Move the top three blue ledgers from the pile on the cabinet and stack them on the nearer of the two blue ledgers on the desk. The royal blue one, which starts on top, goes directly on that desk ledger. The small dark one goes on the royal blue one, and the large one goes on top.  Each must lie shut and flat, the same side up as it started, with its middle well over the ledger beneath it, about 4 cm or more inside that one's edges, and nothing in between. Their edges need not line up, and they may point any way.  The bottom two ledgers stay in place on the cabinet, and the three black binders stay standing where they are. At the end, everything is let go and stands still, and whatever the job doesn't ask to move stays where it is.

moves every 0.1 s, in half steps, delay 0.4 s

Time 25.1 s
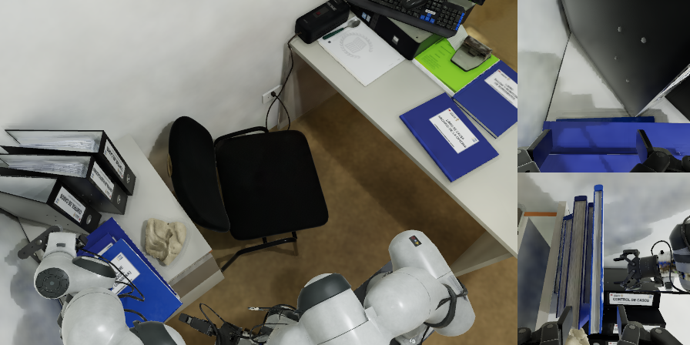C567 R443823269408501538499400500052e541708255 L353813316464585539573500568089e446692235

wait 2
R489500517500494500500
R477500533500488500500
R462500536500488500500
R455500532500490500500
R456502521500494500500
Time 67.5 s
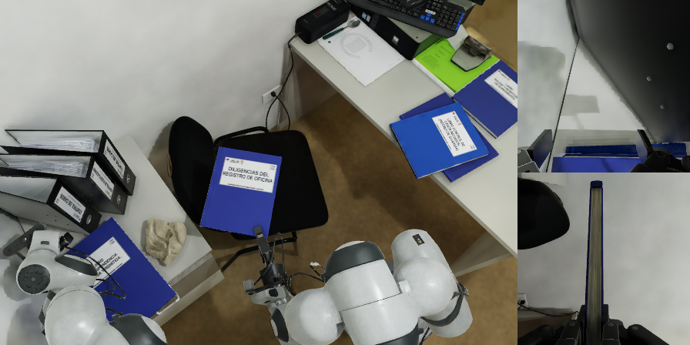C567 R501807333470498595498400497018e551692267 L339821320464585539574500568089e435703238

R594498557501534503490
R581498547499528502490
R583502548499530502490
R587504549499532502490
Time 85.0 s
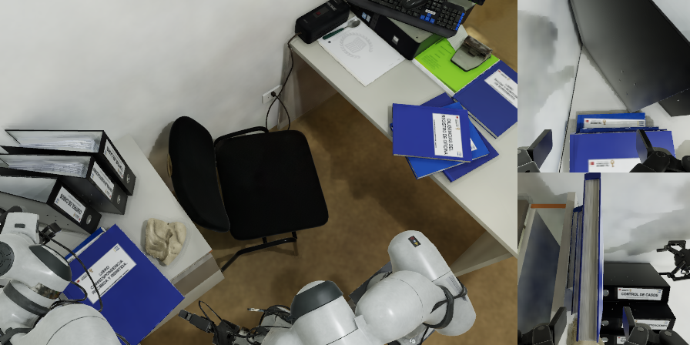C567 R441831272409501541499400501063e538715253 L351779313472591530574500568089e455681223

R488512484502492501500
R488512484502492501500
R491510488502494501500
R493510492
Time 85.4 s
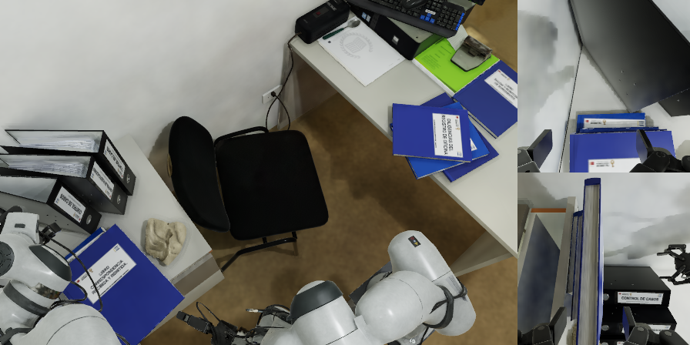C567 R440831271408501540499400501063e538715253 L351779313472591530574500568089e456681223

R497506496
hold
hold
R501496503
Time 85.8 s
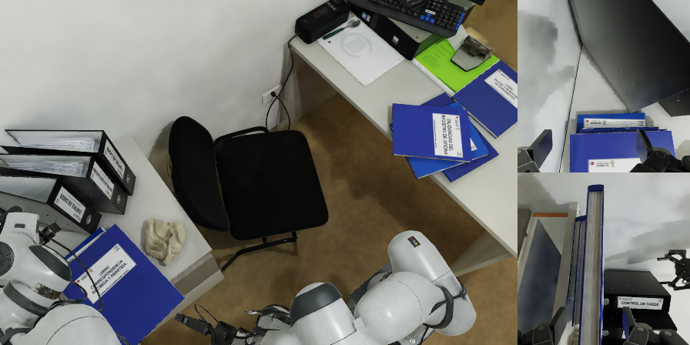C567 R439832269407501537499400500063e538716252 L351779313472591530574500568089e456681223

R502496501
R502496501
R502496501
R502496501
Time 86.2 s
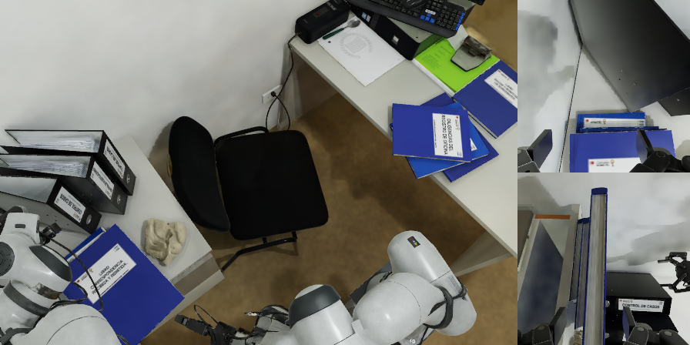C567 R438833269407501537499400499063e537718251 L351780313472591530574500568089e456681223

R502496501
R502496501
R502496501
R502496501
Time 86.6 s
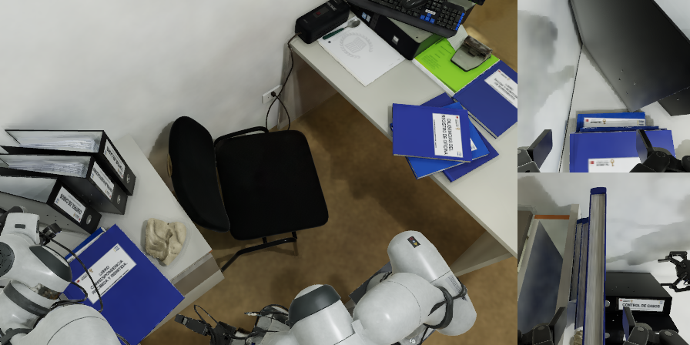C567 R438833269407501537499400500063e537718251 L351780313472591530574500568089e456681223

R502496501
R502496501
R502496501
R502496501
R485496515500496500500
R469498531500492500500
R454500538500492500500
R448504540
R449506529
R461508513
R465512506
R468516505
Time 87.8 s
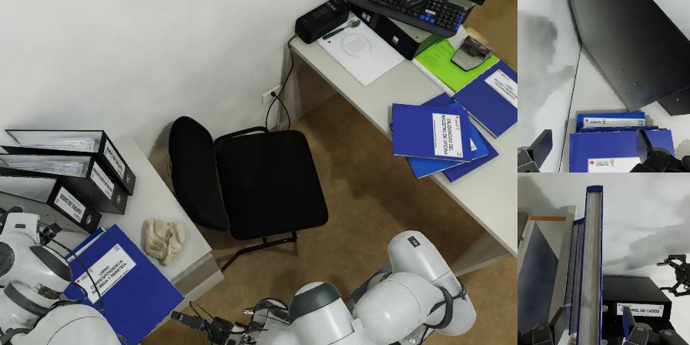C567 R434831272406500533500400499063e537717253 L351780313472591530574500568089e456681223

R469518506
R469518510
R469520510
R469522510
